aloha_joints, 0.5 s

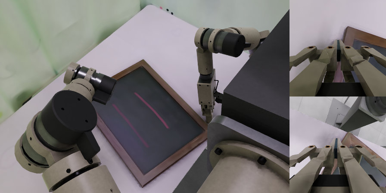R joints 145 -107 28 87 57 -116 66, 177 -117 23, -33 9 -94, -32 92 20, 0. L joints -25 109 -145 55 70 53 -71, 557 126 24, 31 -13 -94, -1 -99 13, 0. Camera 43 396 861, 36 -44 -82, -78 -63 0
[-0.438, 1.897, -2.527, 0.958, 1.218, 0.927, -1.233, 0.00, 2.525, -1.860, 0.495, 1.518, 0.997, -2.016, 1.150, 0.00]

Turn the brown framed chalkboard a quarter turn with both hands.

[-0.509, 1.846, -2.557, 1.038, 1.205, 0.948, -1.240, 0.00, 2.571, -1.847, 0.529, 1.607, 1.084, -2.084, 1.234, 0.00]
